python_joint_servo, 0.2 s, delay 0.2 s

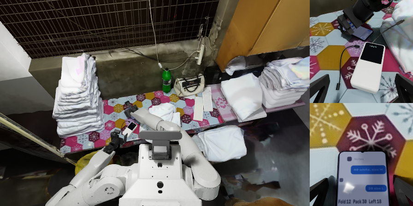R joints -57 10 90 33 -76 -28 -11, 704 287 19, 49 39 -78, 62 -79 0, 88. L joints -36 54 -5 -119 44 7 -10, 430 313 116, 86 -26 -43, -29 -96 0, 89. Camera -117 7 1425, 55 2 -84, 2 -100 -1
right.servo_j([-1.002, 0.181, 1.578, 0.581, -1.331, -0.483, -0.196])
right.gripper.move(0.088)
left.servo_j([-0.620, 0.945, -0.086, -2.085, 0.773, 0.117, -0.177])
left.gripper.move(0.089)

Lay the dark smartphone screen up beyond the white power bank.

right.servo_j([-1.011, 0.161, 1.566, 0.634, -1.344, -0.506, -0.237])
right.gripper.move(0.090)
left.gripper.move(0.090)
